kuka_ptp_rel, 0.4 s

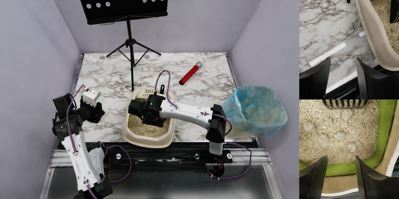R joints 70 109 101 -82 23 83, 148 21 147, 35 -11 -93, -22 -97 3, 52. L joints 24 40 59 -67 41 37, 179 288 235, 72 -39 -57, -47 -88 0, 47. Camera -161 42 950, 48 0 -88, 0 -100 0

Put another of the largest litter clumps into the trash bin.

R: PTP_REL {A1 0.83, A2 6.62, A3 2.42, A4 2.49, A5 -1.13, A6 1.18}
R: GRIP(51.8)
L: GRIP(47.1)
